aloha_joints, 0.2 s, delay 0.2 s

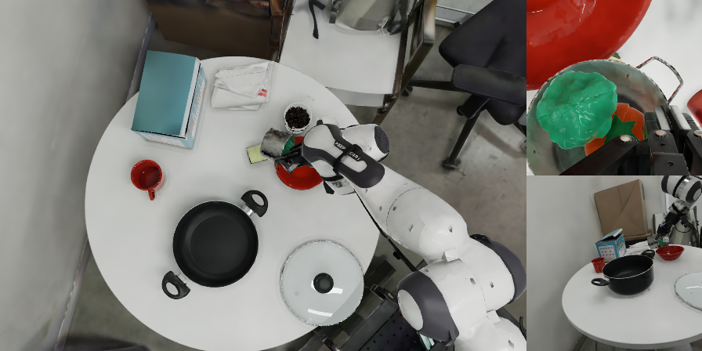R joints -34 46 14 -101 62 147 -83, 673 -164 138, 47 48 -74, -18 87 45, 6. Camera 519 52 1471, 11 -11 -99, -70 -71 0
[-0.602, 0.808, 0.249, -1.764, 1.088, 2.557, -1.442, 0.07]

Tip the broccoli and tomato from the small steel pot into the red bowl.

[-0.823, 0.893, 0.376, -1.781, 1.219, 2.375, -1.959, 0.00]
